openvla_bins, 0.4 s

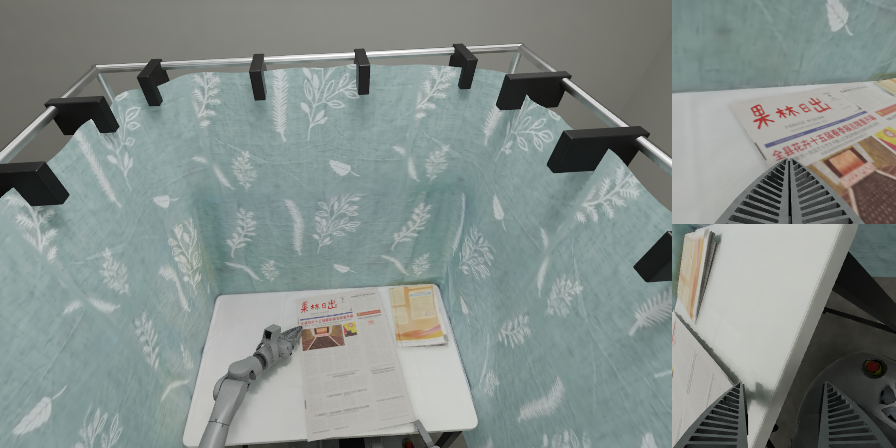R 286 692 1132, -13 -4 99, 41 91 9, 76. L -143 422 1380, 49 -18 85, 87 15 -46, 0. Camera 1291, -2 -70 -71

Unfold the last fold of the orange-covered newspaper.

129 132 122 129 127 128 161 128 128 128 128 128 128 0
